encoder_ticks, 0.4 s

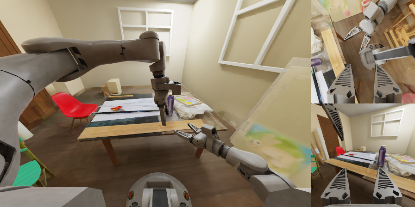R joints -109 -16 15 -139 14 -24 32, 326 -154 271, 82 51 -26, 53 -85 0, 119. L joints -33 28 87 -108 -28 66 -78, 290 -31 388, -5 -17 -98, -97 26 0, 89. Base. Head 0 30. Camera -116 26 725, 86 0 -51, 1 -100 0
804,1868,2223,468,2211,1773,2416,119,1676,2364,3042,817,1729,2795,1156,89,0,0,2048,2048,2391

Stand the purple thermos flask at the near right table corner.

804,1868,2223,468,2211,1772,2416,118,1676,2364,3042,816,1729,2795,1156,90,20,-3,2049,2048,2391
